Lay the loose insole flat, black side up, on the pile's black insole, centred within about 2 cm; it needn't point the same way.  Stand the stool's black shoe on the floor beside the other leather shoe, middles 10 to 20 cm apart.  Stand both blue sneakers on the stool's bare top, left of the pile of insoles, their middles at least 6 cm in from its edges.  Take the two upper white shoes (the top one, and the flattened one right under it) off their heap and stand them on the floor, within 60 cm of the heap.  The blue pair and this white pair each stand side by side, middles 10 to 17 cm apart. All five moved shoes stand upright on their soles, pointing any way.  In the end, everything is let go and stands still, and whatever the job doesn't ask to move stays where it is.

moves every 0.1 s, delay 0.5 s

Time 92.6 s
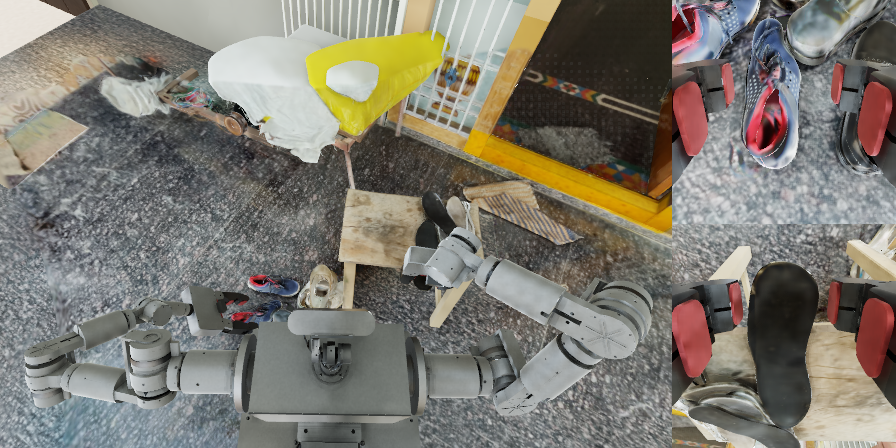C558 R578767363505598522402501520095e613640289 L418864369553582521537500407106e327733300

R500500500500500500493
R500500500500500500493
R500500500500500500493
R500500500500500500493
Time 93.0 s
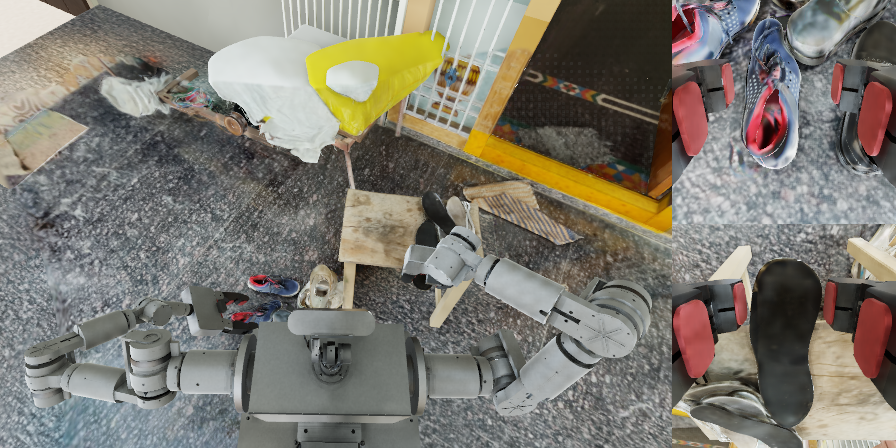C558 R578767364505597522402501522089e613640290 L418864369553582521537500407106e327733300

R500500500500500500493
R500500500500500500505
R500500500500500500493
hold
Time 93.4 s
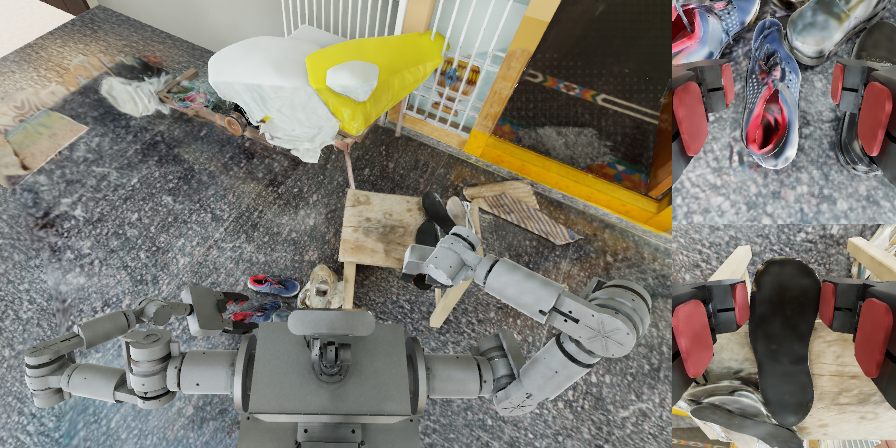C558 R578767364506597522402501522075e612640290 L418864369553582521537500407106e327733300

hold
hold
R500500500500500500505
hold
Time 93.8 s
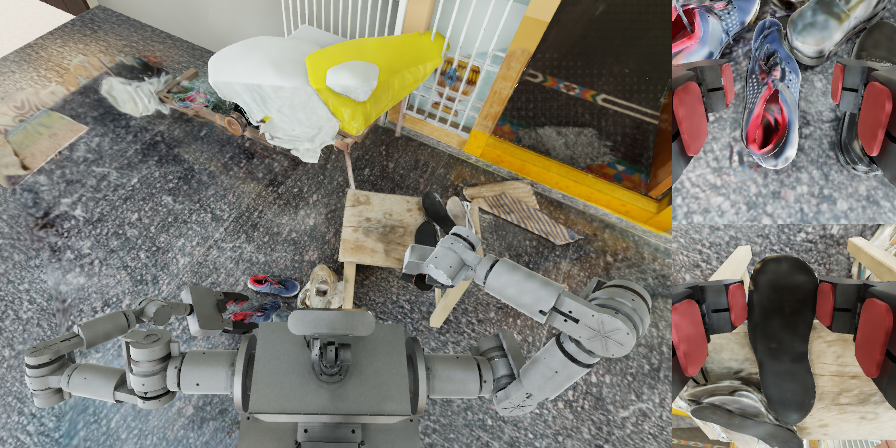C558 R578767364506597521402501522063e612640290 L418864369553582521537500407106e327733300

R500500500500500500509
hold
R500500500500500500507
hold
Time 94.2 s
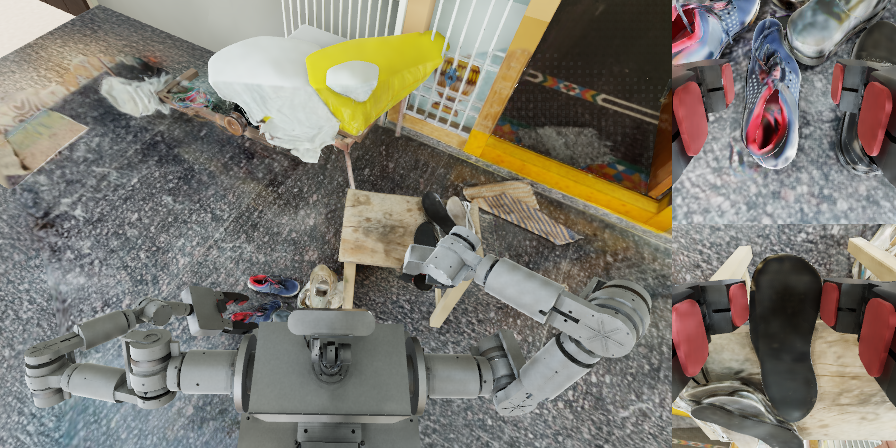C558 R578767364506598521402501522068e612640290 L418864369553582521537500407106e327733300

R500500500500500500506
hold
hold
R501500500500500500507
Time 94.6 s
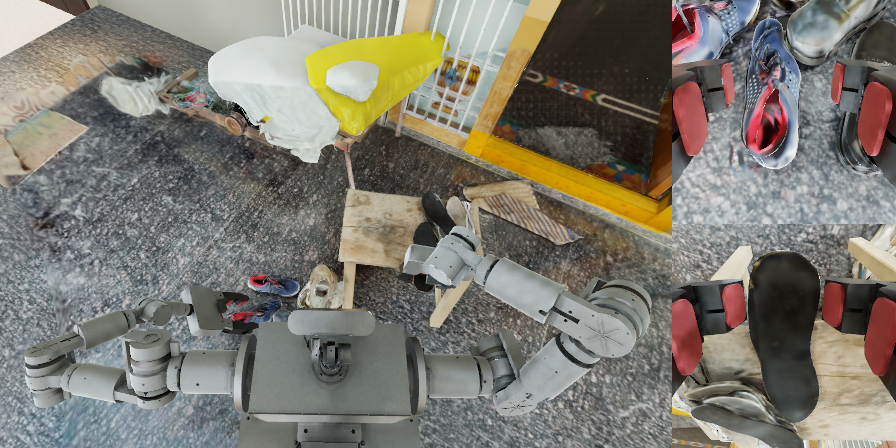C558 R578767364506598521402501522064e612640290 L418864369553582521537500407106e327733300

hold
R500500500500500500509
hold
R500500500500500500509
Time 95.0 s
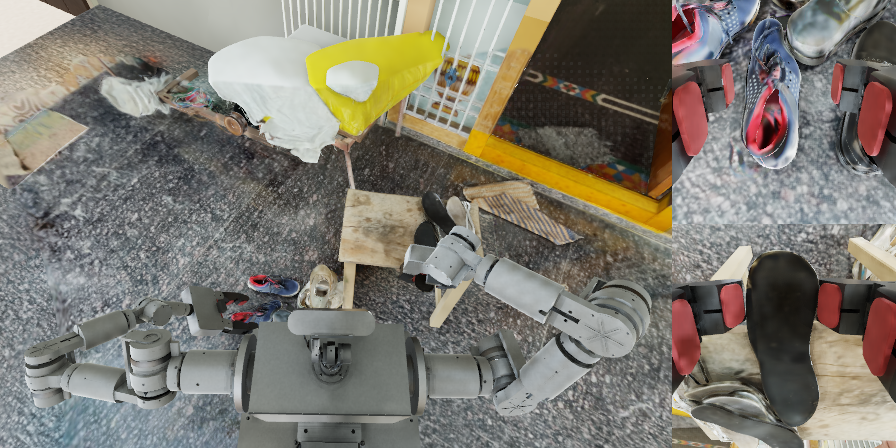C558 R578767364506598521402501522061e612640290 L418864369553582521537500407106e327733300

hold
R500500500500500500507
hold
R500500500500500500505
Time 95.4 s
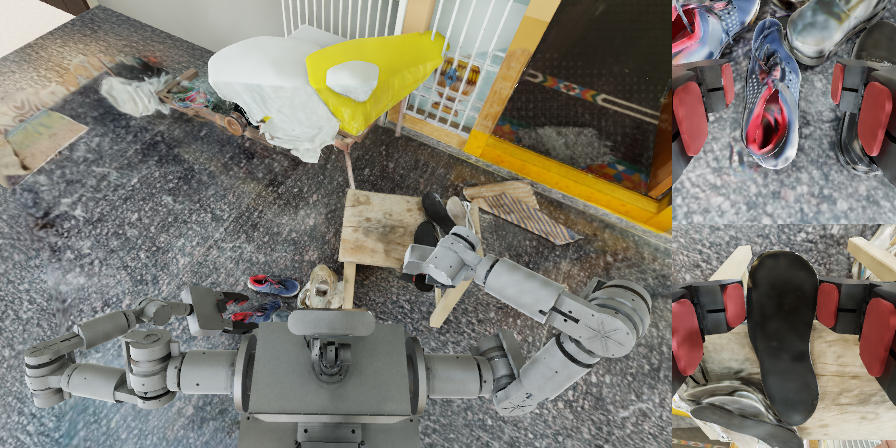C558 R578767364506597522402501522062e612640290 L418864369553582521537500407106e327733300

hold
R500500500500500500505
hold
hold
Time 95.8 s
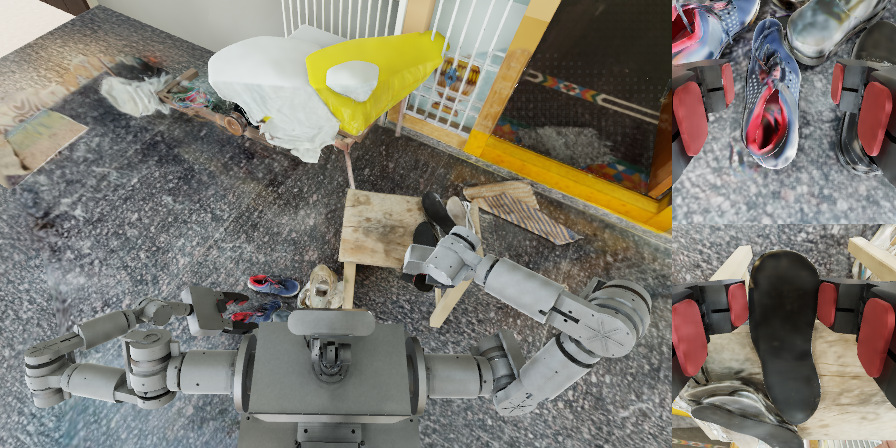C558 R578767364506597521402501522062e612640290 L418864369553582521537500407106e327733300

hold
hold
R500500500500500500506
hold
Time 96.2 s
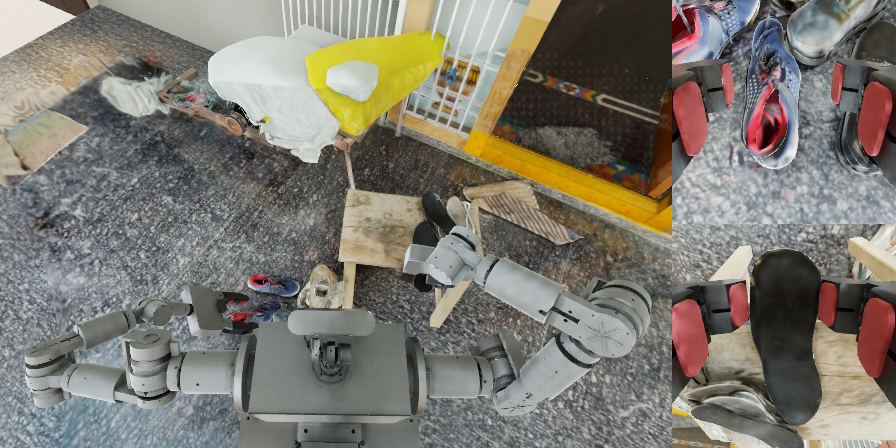C558 R578767364506597521402501522065e612640290 L418864369553582521537500407106e327733300

R500500500500500500509
hold
R500500500500500500510
hold
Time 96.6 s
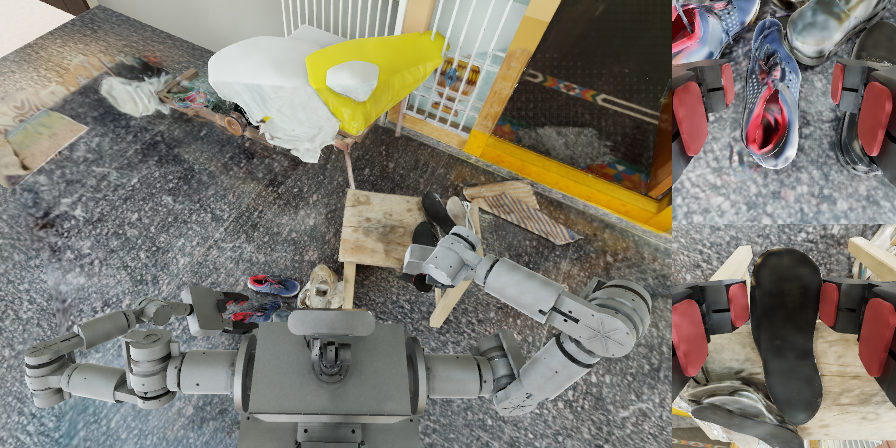C558 R578767364506597521402501522065e612640290 L418864369553582521537500407106e327733300

R500500500500500500508
hold
R500500500500500500509
hold
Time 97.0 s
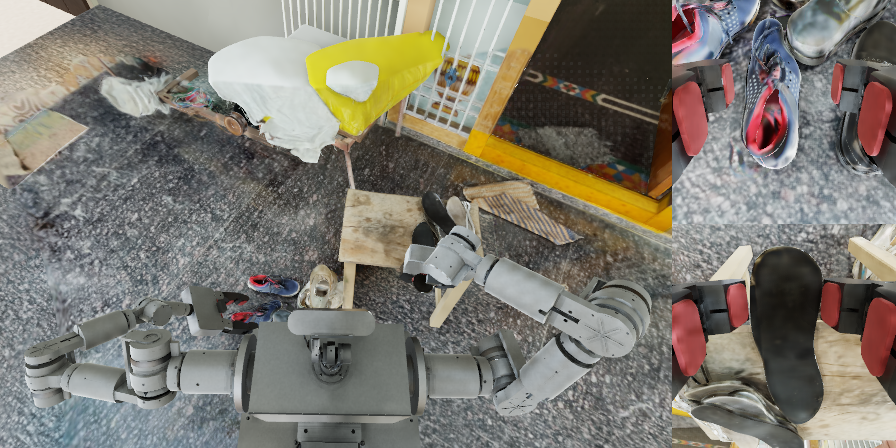C558 R578767364506597521402501522062e612640290 L418864369553582521537500407106e327733300

R500500500500500500508
hold
R500500500500500500508
hold
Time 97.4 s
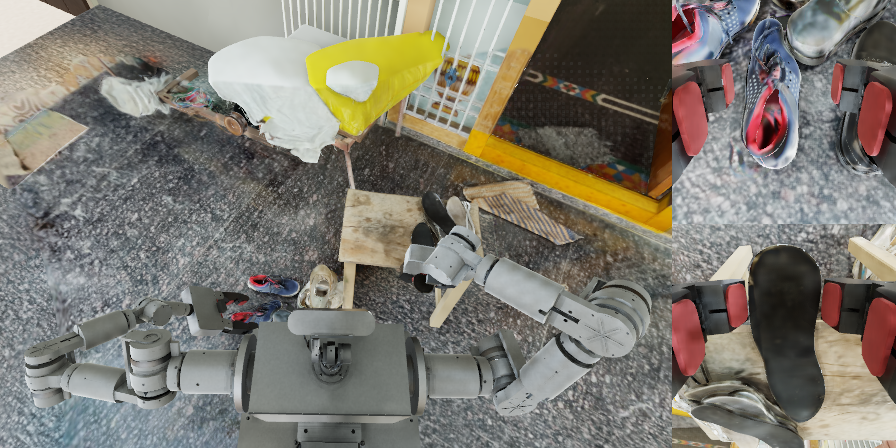C558 R578767364506597522402501522063e612640290 L418864369553582521537500407106e327733300

R500500500500500500507
hold
R500500500500500500508
hold
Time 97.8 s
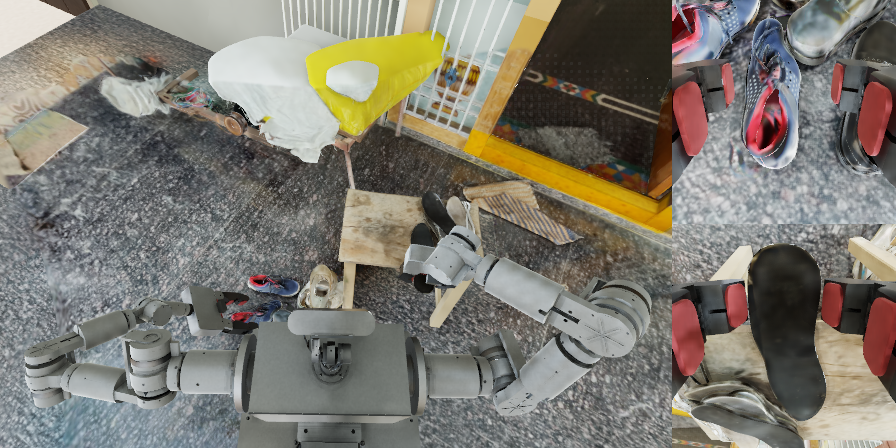C558 R578767364506597521402501522063e612640290 L418864369553582521537500407106e327733300

R500500500500500500507
hold
R500500500500500500508
hold
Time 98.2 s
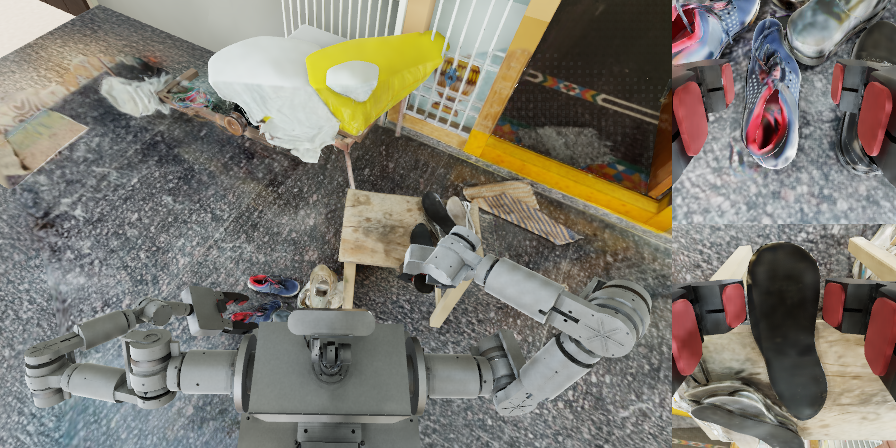C558 R578767364506597521402501522063e612640290 L418864369553582521537500407106e327733300

R500500500500500500507
hold
R500499500500500500508
hold
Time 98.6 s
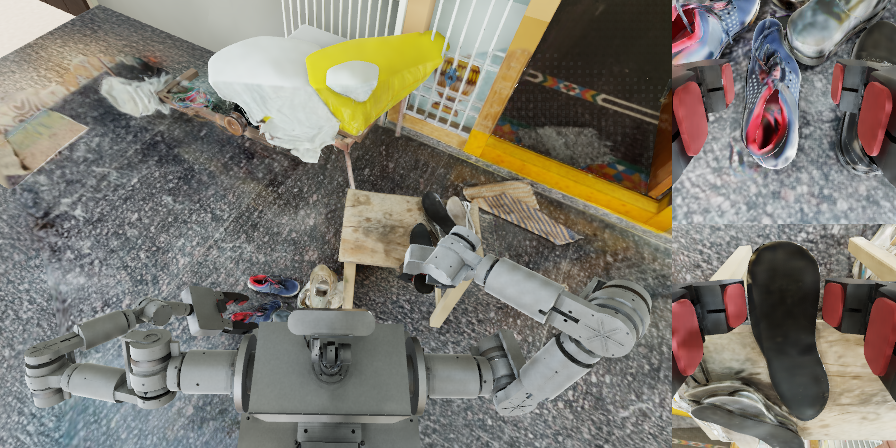C558 R578767364506597521402501522063e612640290 L418864369553582521537500407106e327733300

R500500500500500500508
hold
R500500500500500500507
hold
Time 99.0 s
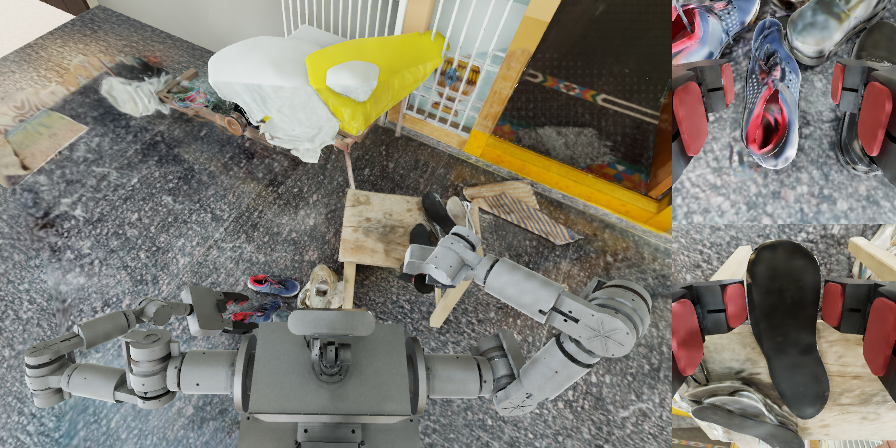C558 R578767364506597521402501522063e612640290 L418864369553582521537500407106e327733300

R500500500500500500507
hold
R500500500500500500507
hold
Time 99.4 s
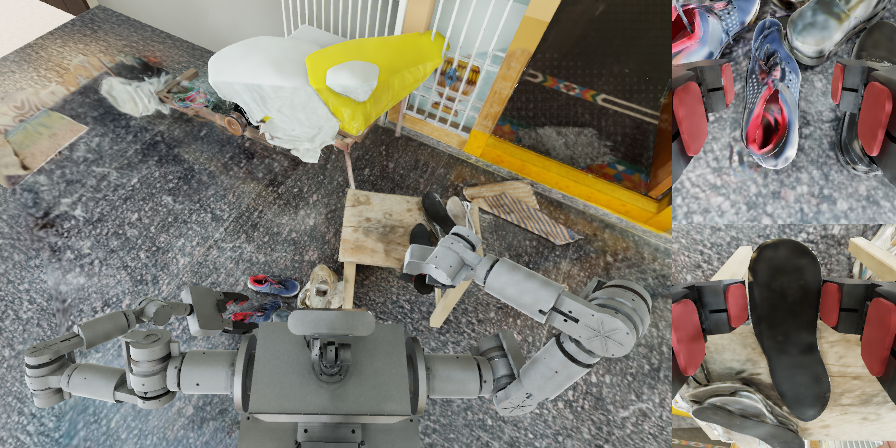C558 R579767364506598521402501522063e612640290 L418864369553582521537500407106e327733300

R500500500500500500509
hold
R500500500500500500507
hold
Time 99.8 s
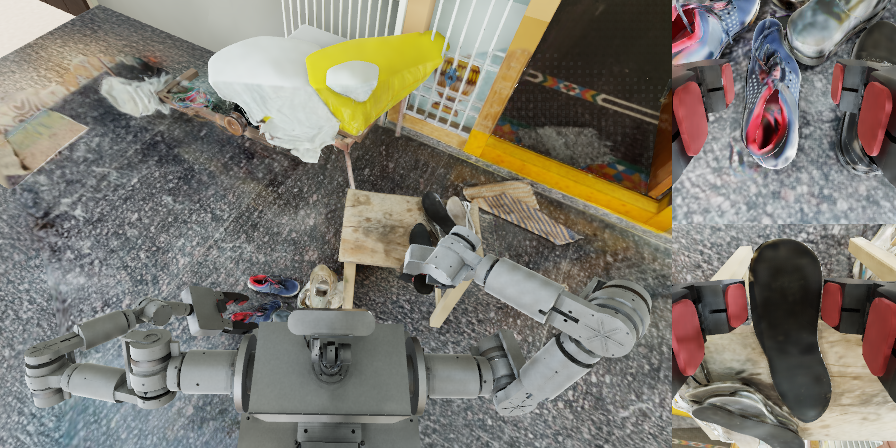C558 R579767364506598521402501522062e612640290 L418864369553582521537500407106e327733300

R500500500500500500508
hold
R500500500500500500507
hold
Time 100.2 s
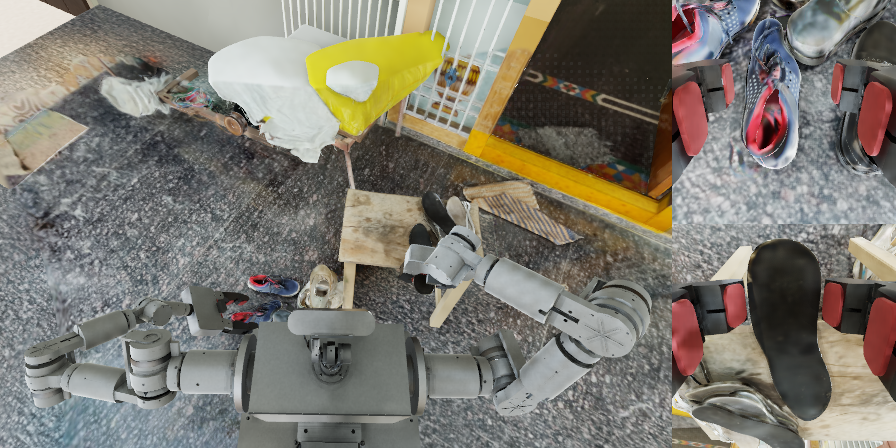C558 R579767364506598521402501522063e612640290 L418864369553582521537500407106e327733300

R500500500500500500507
hold
R500500500500500500508
hold
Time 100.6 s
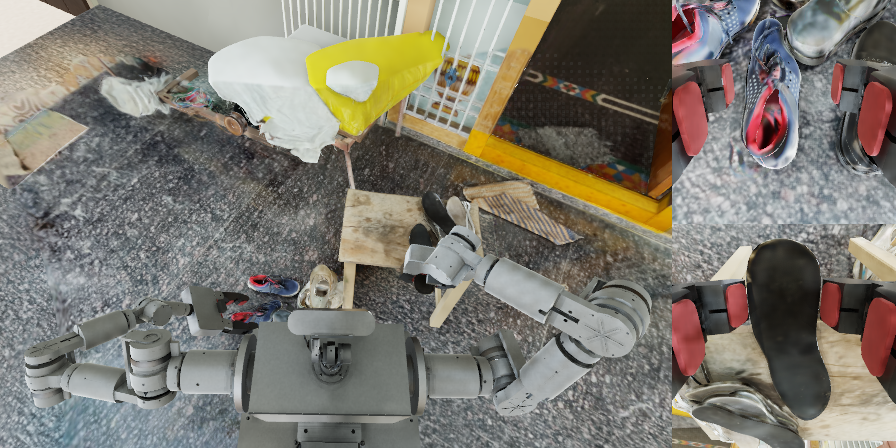C558 R579767364506598521402501522062e612640290 L418864369553582521537500407106e327733300

R500500500500500500508
hold
R500500500500500500509
hold
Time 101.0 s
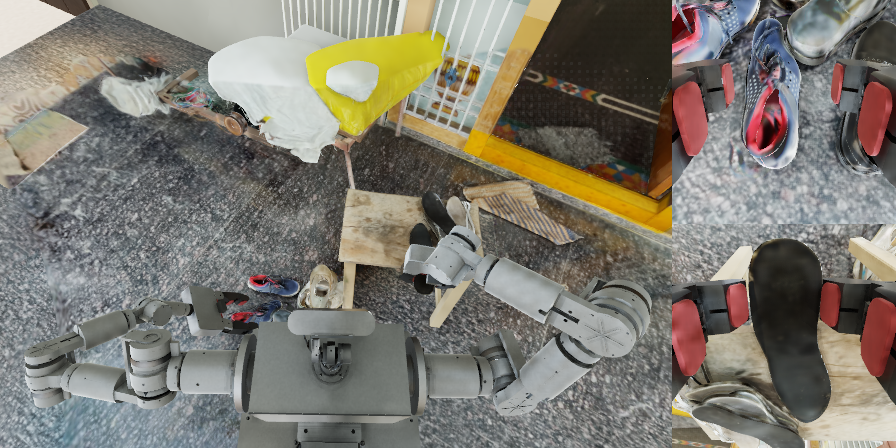C558 R579767364506598521402501522062e612640290 L418864369553582521537500407106e327733300

R500500500500500500508
hold
R500500500500500500508
hold
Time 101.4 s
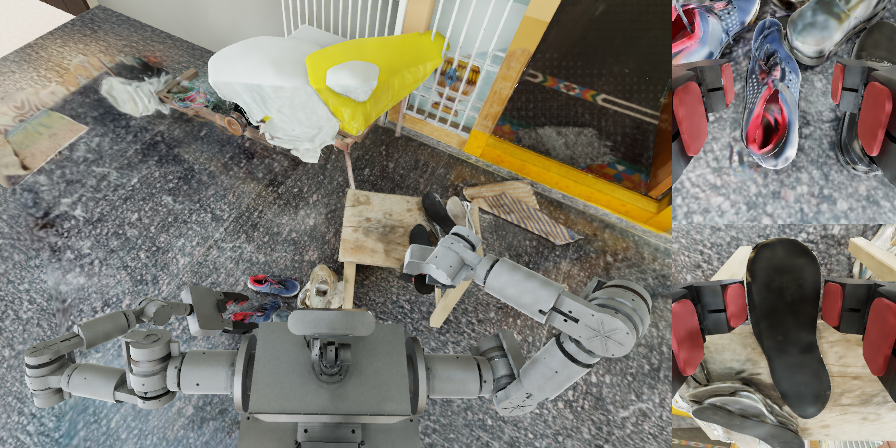C558 R579767364506598521402501522064e612640290 L418864369553582521537500407106e327733300

R500500500500500500508
hold
R500500500500500500507
hold
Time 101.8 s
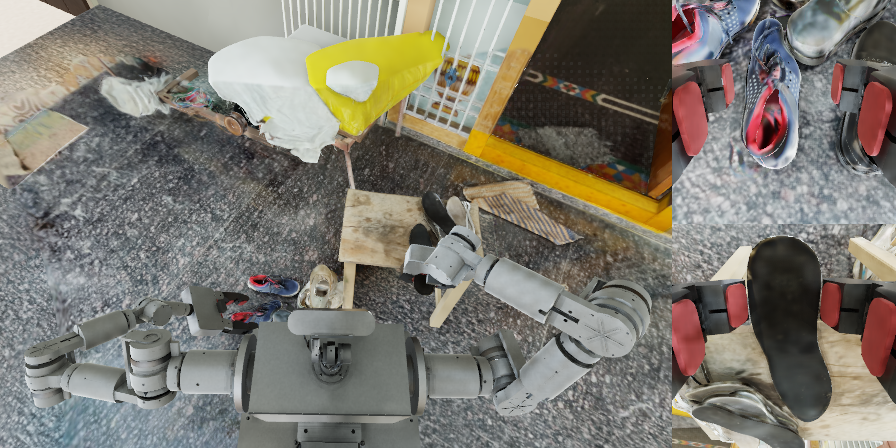C558 R579767364506598521402501522063e612640290 L418864369553582521537500407106e327733300

R500500500500500500508
hold
R500500500500500500508
hold
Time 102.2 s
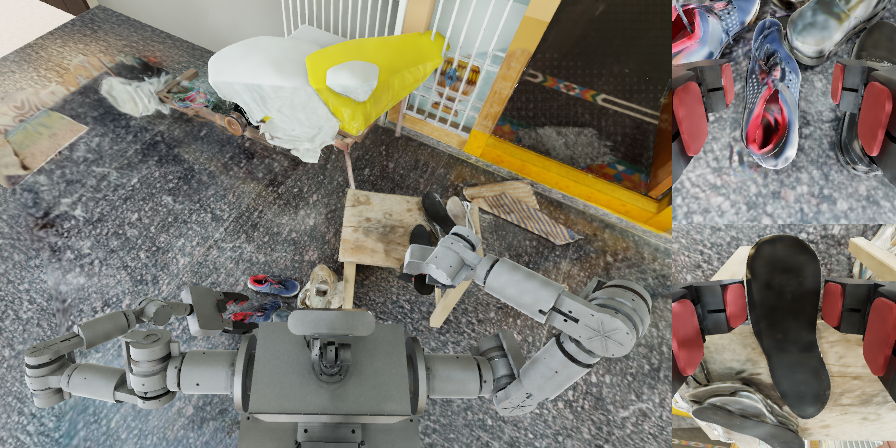C558 R579767364506598521402501522063e612640290 L418864369553582521537500407106e327733300

R500500500500500500508
hold
R500500500500500500507
hold
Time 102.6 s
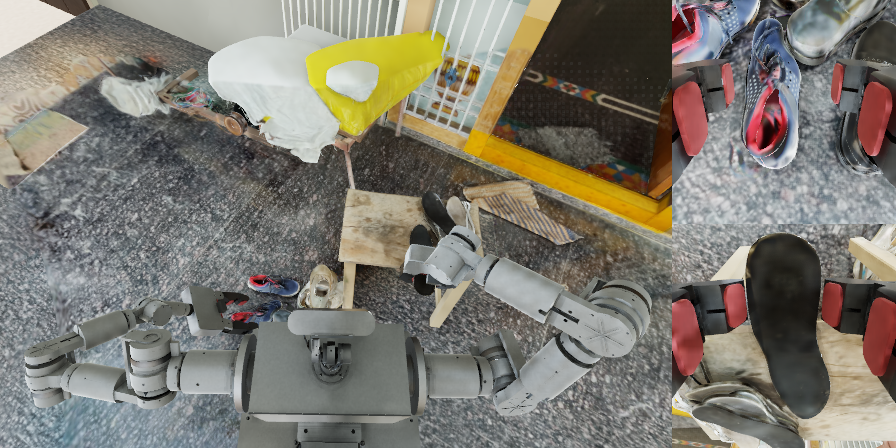C558 R579767364506598521402501522063e612640290 L418864369553582521537500407106e327733300

R500500500500500500506
hold
R500500500500500500507
hold
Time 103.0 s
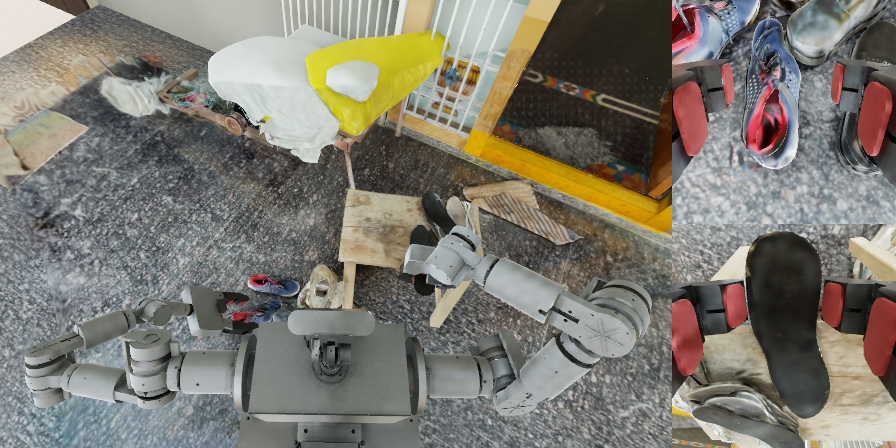C558 R579767364506598521403501522063e612640290 L418864369553582521537500407106e327733300

R500500500500500500507
hold
R500500500500500500507
hold
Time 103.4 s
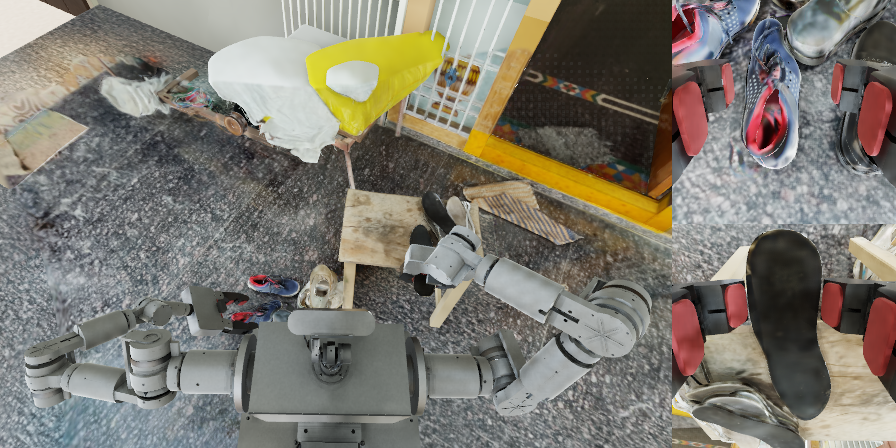C558 R579767364506598521403501522062e612640290 L418864369553582521537500407106e327733300

R500500500500500500507
hold
R500500500500500500507
hold
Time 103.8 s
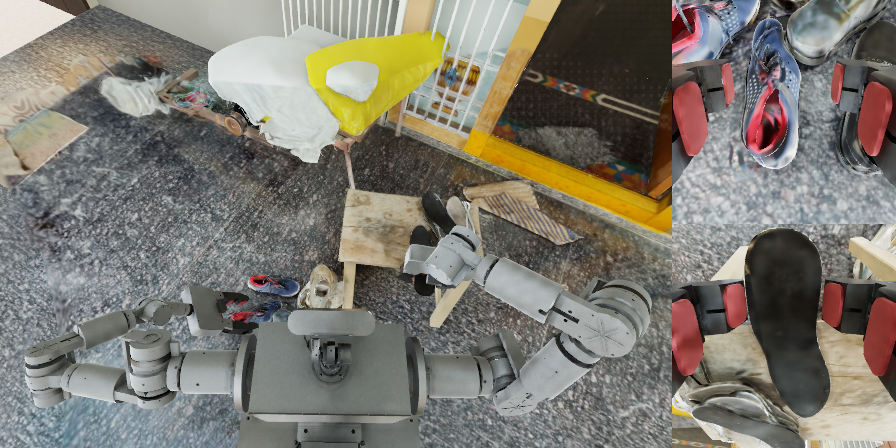C558 R579767364506598521403501522063e612640290 L418864369553582521537500407106e327733300

R500500500500500500506
hold
R501500500500500500506
hold
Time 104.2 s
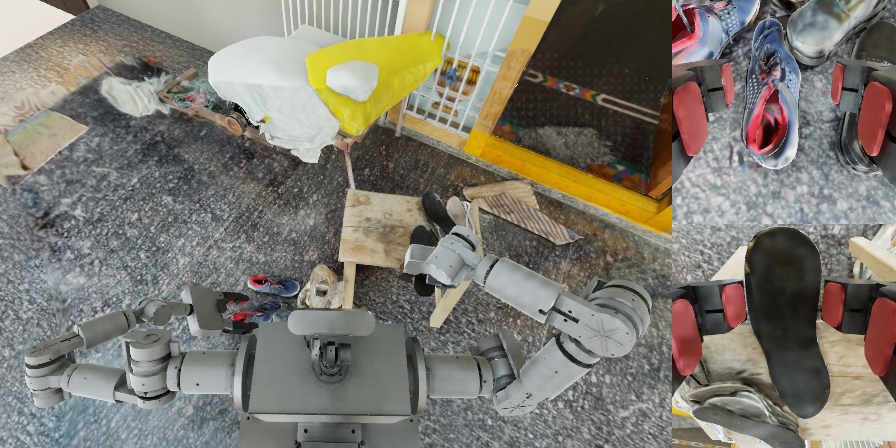C558 R579767364506598521403501522063e612640290 L418864369553582521537500407106e327733300

R500500500500500500506
hold
R500500500500500500506
hold
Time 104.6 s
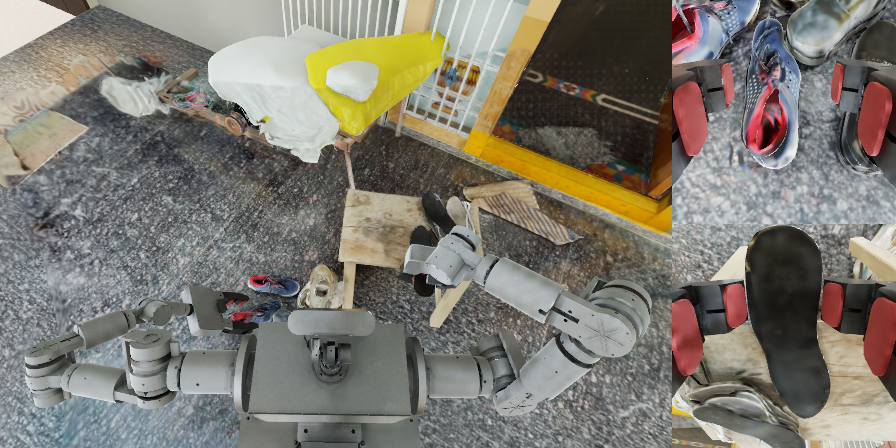C558 R579767364506598521403501522063e612640290 L418864369553582521537500407106e327733300

R500500500500500500506
hold
R500500500500500500506
hold
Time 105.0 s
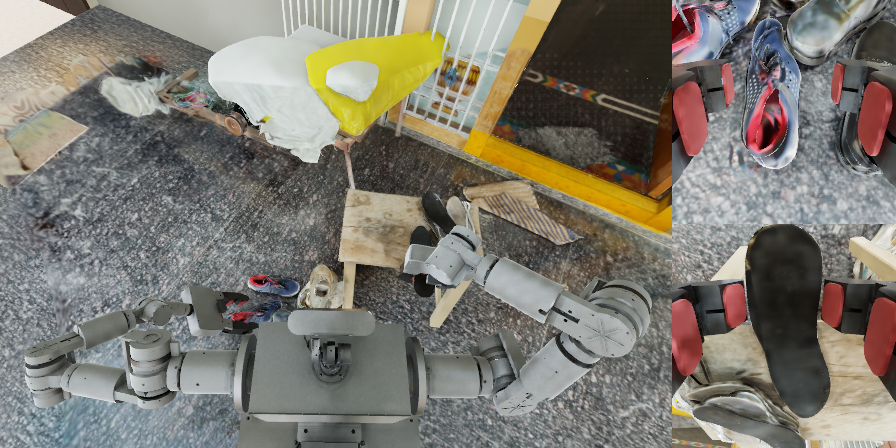C558 R579767364506598521403501522063e612640290 L418864369553582521537500407106e327733300

R500500500500500500506
hold
R500500500500500500506
hold
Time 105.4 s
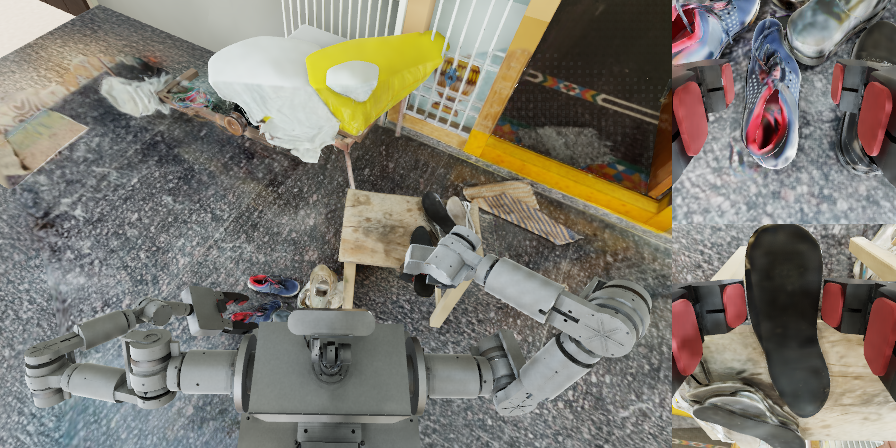C558 R579767364506598521403501522063e612640290 L418864369553582521537500407106e327733300

R500500500500500500506
hold
R500500500500500500507
hold
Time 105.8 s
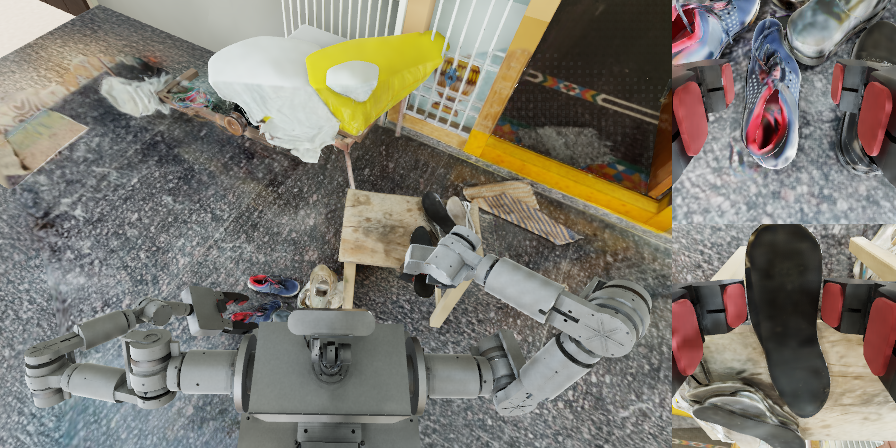C558 R579767364506598521403501522063e612640290 L418864369553582521537500407106e327733300

R500500500500500500507
hold
R500486500500500500507
R500472500
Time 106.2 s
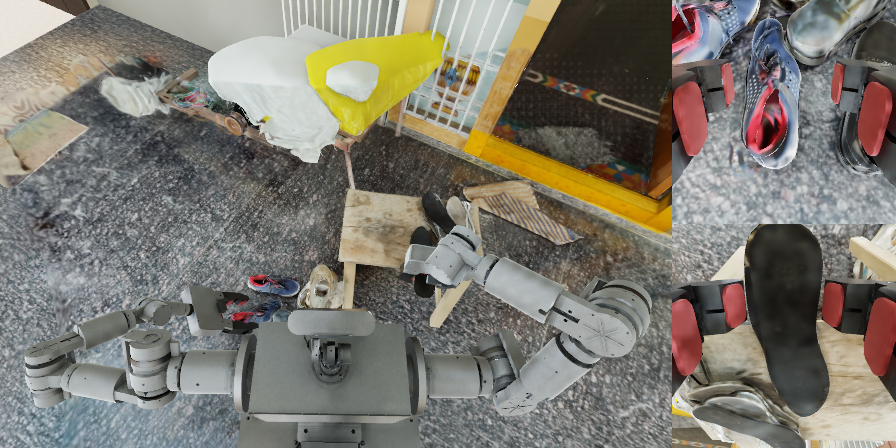C558 R579767364506598521403501522063e612640290 L418864369553582521537500407106e327733300

R500471499500500500506
R501474498
R501486499
R500497499
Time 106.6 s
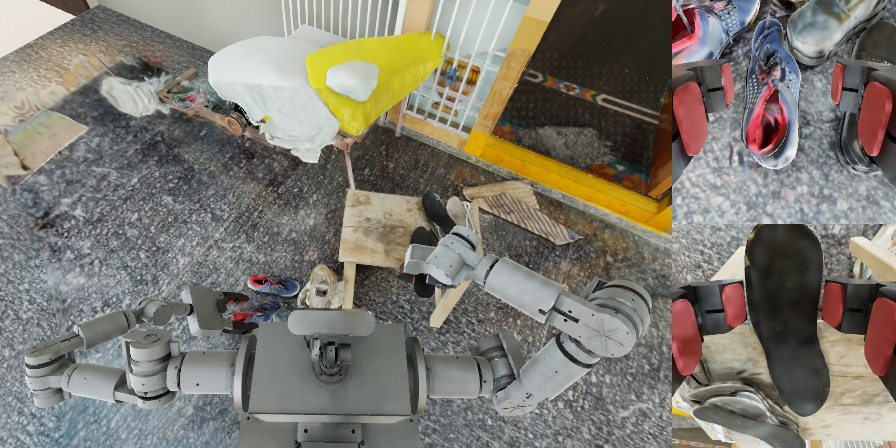C558 R579766364506598521403501523063e613640290 L418864369553582521537500407106e327733300

hold
hold
hold
hold
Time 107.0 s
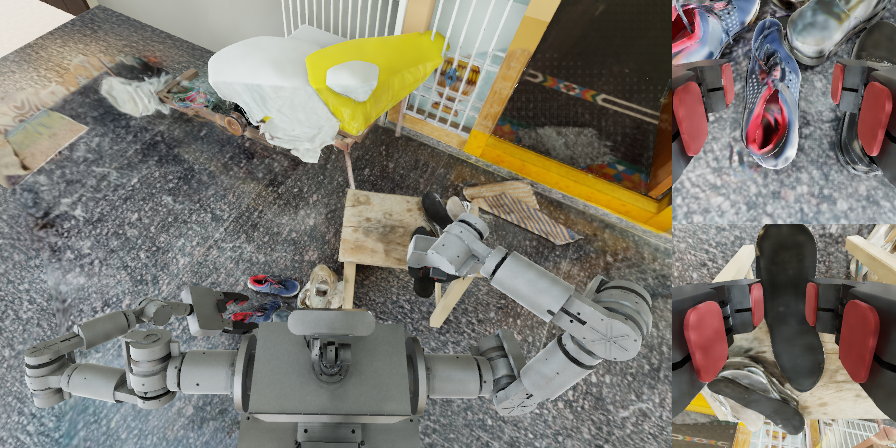C558 R579755364506598521403501523061e614640289 L418864369553582521537500407106e327733300

hold
hold
R500500500500500500507
hold
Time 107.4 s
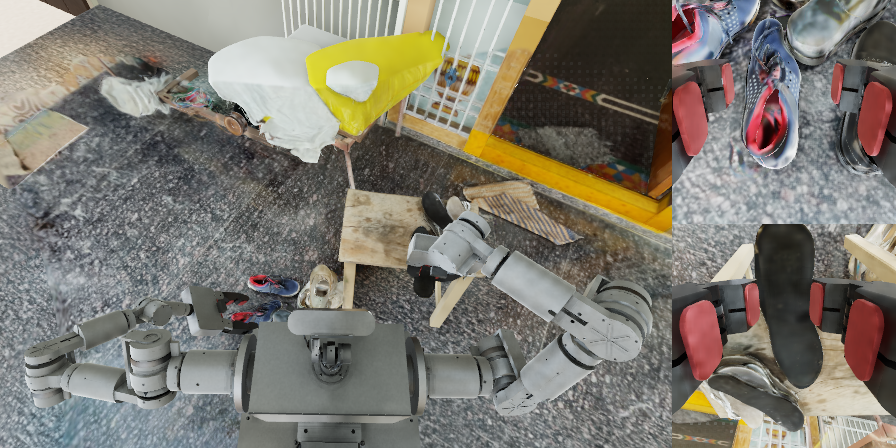C558 R578754365506598521403501523061e614640288 L418864369553582521537500407106e327733300

hold
hold
hold
hold
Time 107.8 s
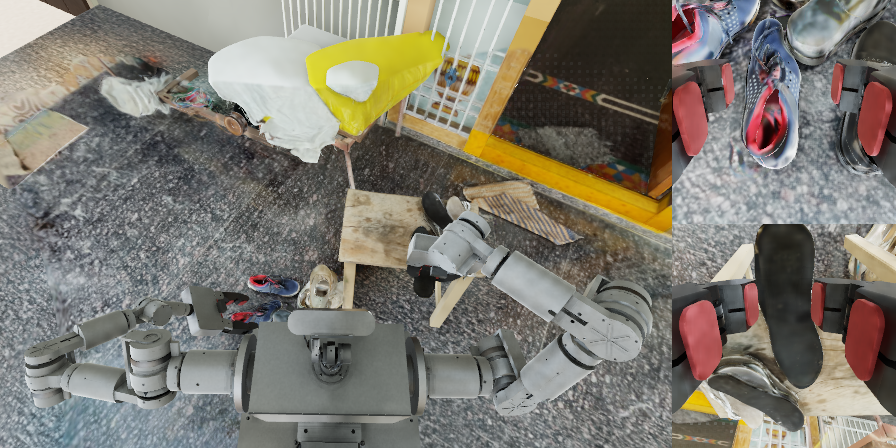C558 R578754364506598521403501523063e614640288 L418864369553582521537500407106e327733300

hold
R500500500500500500505
hold
hold
